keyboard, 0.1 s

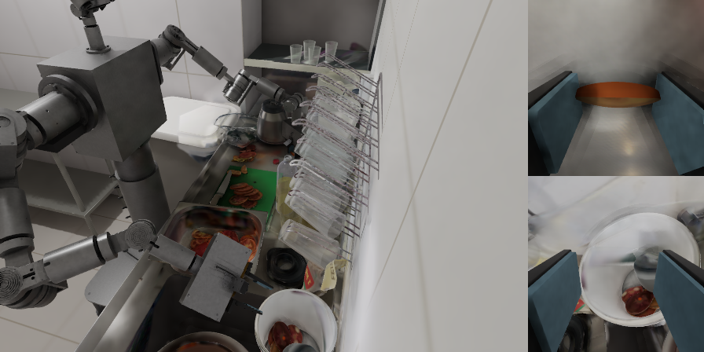R -8 626 367, 83 53 -15, -41 41 -81, 46. L 145 876 1272, 0 100 0, -52 0 86, 45. Camera 888, 0 63 78, 100 0 0

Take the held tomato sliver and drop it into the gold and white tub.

R> x1 L> x2
